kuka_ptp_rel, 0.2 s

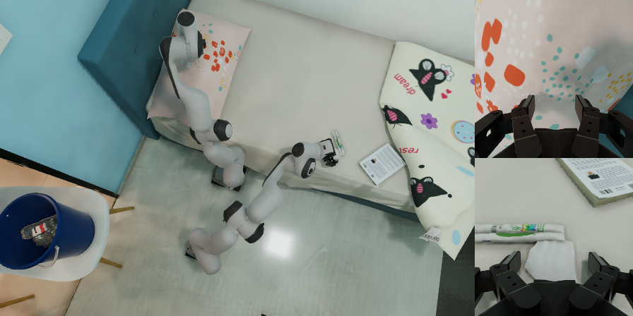R joints 46 34 16 -67 -47 138 7, 515 453 236, 67 37 -65, 49 -87 1, 85. L joints 11 -24 86 -53 31 71 130, -354 680 481, -14 23 -96, -87 -50 0, 51. Camera 151 -154 1742, -9 27 -96, 95 31 0

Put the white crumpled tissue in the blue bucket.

R: PTP_REL {A1 0.00, A2 0.00, A3 -0.11, A4 -0.32, A5 -0.13, A6 0.33, A7 0.24}
L: GRIP(51.0)
